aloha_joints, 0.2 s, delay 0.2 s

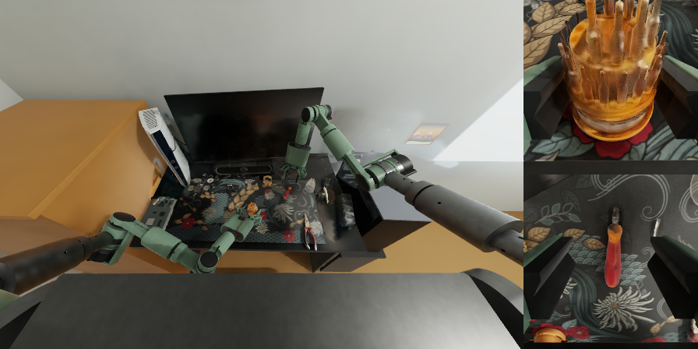R joints 158 -90 -99 -40 26 109 50, 634 -146 82, -13 7 -99, -43 -90 -1, 51. L joints 54 83 11 -97 30 83 -104, 488 48 30, 79 -35 -51, -41 -91 0, 50. Torso joints 597. Base. Head 0 49. Camera 106 -1 740, 65 1 -76, 0 -100 -1
[0.936, 1.457, 0.195, -1.701, 0.530, 1.444, -1.810, 0.66, 2.764, -1.572, -1.723, -0.694, 0.453, 1.904, 0.878, 0.67, 0.597, 0.000, 0.000, 0.000, -0.001, 0.849]

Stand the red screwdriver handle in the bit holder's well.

[0.937, 1.457, 0.195, -1.697, 0.533, 1.439, -1.814, 0.53, 2.764, -1.569, -1.721, -0.684, 0.451, 1.895, 0.882, 0.33, 0.597, 0.000, 0.000, 0.000, 0.000, 0.848]
